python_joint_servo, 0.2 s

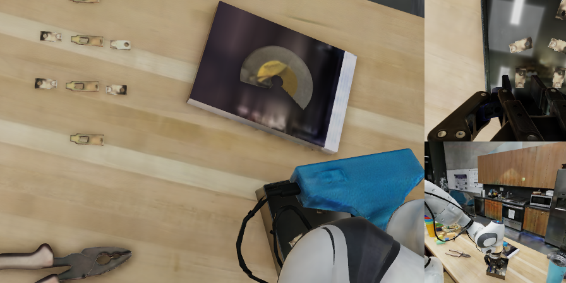R joints -36 -24 18 -161 15 134 141, 329 -108 22, -2 5 -100, 14 -99 -6, 29. Camera 297 206 695, 27 -27 -92, -7 -96 26
arm.servo_j([-0.629, -0.423, 0.316, -2.804, 0.259, 2.340, 2.464])
arm.gripper.move(0.029)

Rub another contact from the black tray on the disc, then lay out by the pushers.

arm.servo_j([-0.626, -0.402, 0.320, -2.824, 0.267, 2.395, 2.451])
arm.gripper.move(0.030)
